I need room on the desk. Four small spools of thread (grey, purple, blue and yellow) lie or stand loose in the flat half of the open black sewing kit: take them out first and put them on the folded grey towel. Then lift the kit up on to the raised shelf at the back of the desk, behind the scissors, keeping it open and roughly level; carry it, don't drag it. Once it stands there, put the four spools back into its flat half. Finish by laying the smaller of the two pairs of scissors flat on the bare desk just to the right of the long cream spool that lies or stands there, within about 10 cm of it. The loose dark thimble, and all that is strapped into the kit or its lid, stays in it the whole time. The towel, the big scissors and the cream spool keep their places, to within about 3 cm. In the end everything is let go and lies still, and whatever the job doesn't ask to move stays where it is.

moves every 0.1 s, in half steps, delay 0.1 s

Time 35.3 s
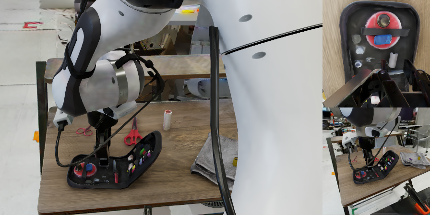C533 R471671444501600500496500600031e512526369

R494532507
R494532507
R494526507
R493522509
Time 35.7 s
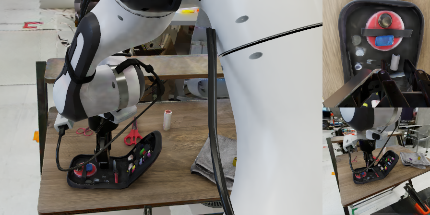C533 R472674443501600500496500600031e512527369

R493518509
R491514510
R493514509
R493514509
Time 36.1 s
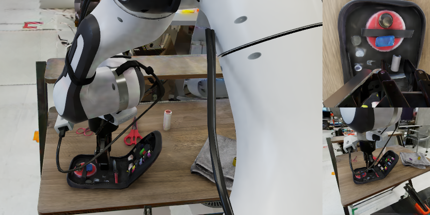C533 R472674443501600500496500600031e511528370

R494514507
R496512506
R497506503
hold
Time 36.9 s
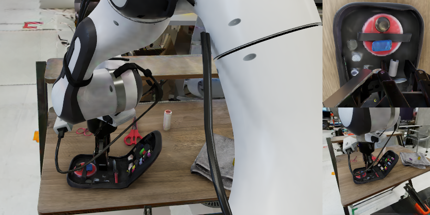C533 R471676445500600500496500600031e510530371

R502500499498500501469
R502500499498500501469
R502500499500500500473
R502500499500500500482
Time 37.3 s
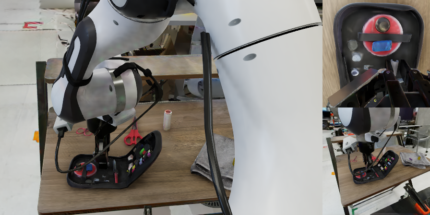C533 R470676445500600500496500600014e510530371

R502500499500500500490
R502500499500500500490
R502500499500500500489
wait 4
R502476499
R502454499
R506430500
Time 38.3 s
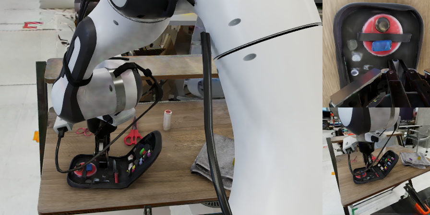C533 R471676445500600500496500600011e510529370

R510410498
R521400494497494499490
R532398489497486497490
R548404485497478497490
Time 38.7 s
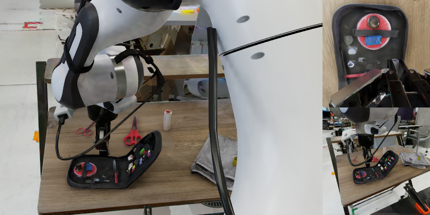C533 R471667448499600501495499600011e512525368

R559410485497472497490
R577406487497462497490
R590400488497454497490
R600396491497450497490
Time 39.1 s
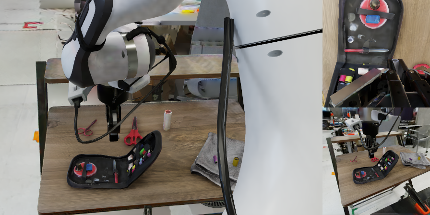C533 R478656450499600501481499598011e518519364

R603394489497448497490
R596410488497452499490
R587428485497456499490
R580450484497460499490
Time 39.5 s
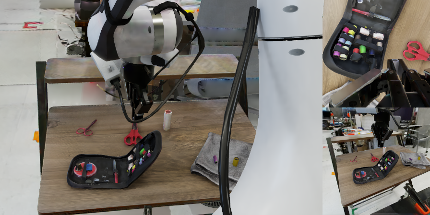C533 R493644454499600501458499591011e526513360

R575466483497464497490
R574480486497466497490
R575488488497466497490
R578502491497462497490
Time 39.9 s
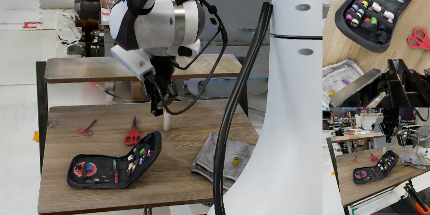C533 R505641456499600501443499582011e531511359

R583512493497460499490
R573514495497464499490
R571526500499464498490
R567536506500462500490
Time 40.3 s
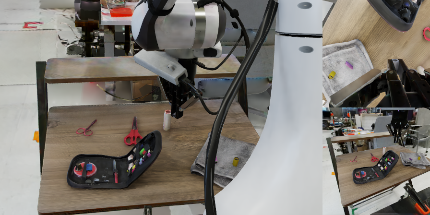C533 R518643456500600499429500570011e535511360

R559540509502464499490
R563546514502462499490
R567548517503462501490
R563544518503464501490
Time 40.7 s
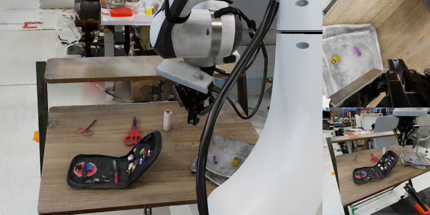C533 R529649458500600499418501557011e538513363

R565544522503462501490
R566544525503462501490
R548534524502468499490
R542538524502470499490
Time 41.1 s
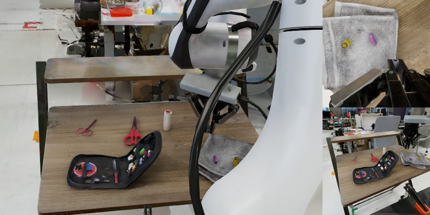C533 R541656459500600498409500541011e542516368

R536540525504470499490
R521530522504476500490
R516534519504484500490
R511534517502490499490
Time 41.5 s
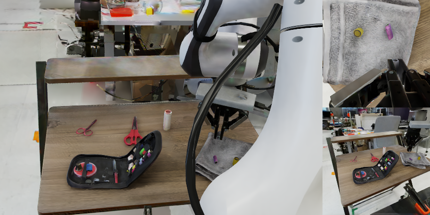C533 R547661461500600498404500529011e545520372

R508534516502494499490
R504530516
R501528514
R498522512
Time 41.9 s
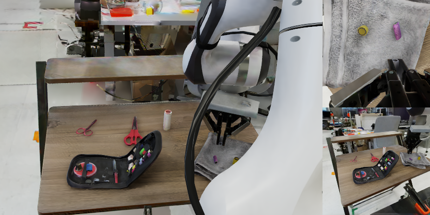C533 R549667461499600498404500527011e546523375

R497520510
R497516510
R497516508
R497516508
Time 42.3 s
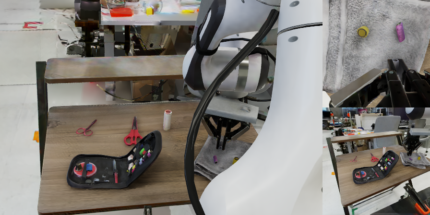C533 R549670461500600498404500527011e546525376

R497510510
R496504510
R496500510
R496498510
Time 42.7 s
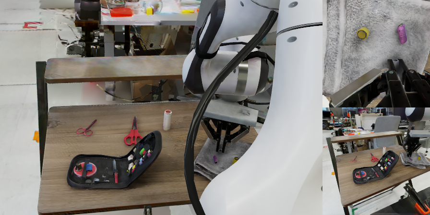C533 R549672461500600498404500527011e546526377

R496498510
R496498510
R497498508
R498500505
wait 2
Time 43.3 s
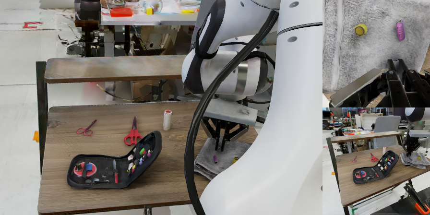C533 R549672462500600499403500526011e547526377

hold
hold
R500500500500500500526
R500500500500500500526
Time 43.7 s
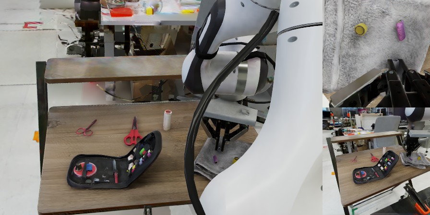C533 R549672462500600499403500526011e547526377

R500500500500500500525
R499500498500500500516
R499500498500500500507
hold
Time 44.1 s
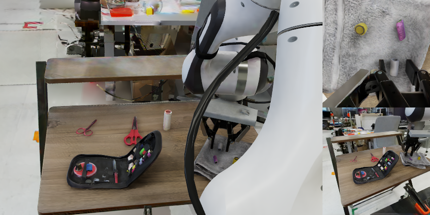C533 R549672462500600499403500525037e547526377

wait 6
R499478498
R499456498
R490434496500502500500
R481416490500504500500
R464412480497512499500
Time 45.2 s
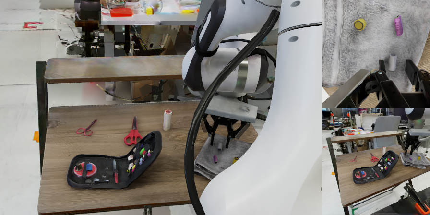C533 R549668464500600501403499526037e546524376

R452416465496520500500
R425418452493530498500
R405418445493538498500
R387414437493546498500
